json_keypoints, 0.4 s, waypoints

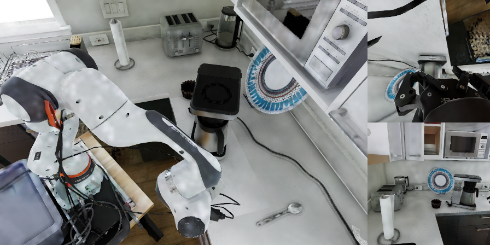R 348 -396 101, 64 42 -64, -55 83 -1, 87. Camera 39 -602 873, 43 44 -79, 71 -70 0
{"arm": {"points": [270.7, -446.0, 178.1, 377.0, -440.0, 101.2, 318.0, -351.1, 100.6]}}

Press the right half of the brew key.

{"arm": {"points": [267.9, -448.2, 179.5, 373.6, -441.9, 101.9, 314.3, -353.2, 101.6]}}
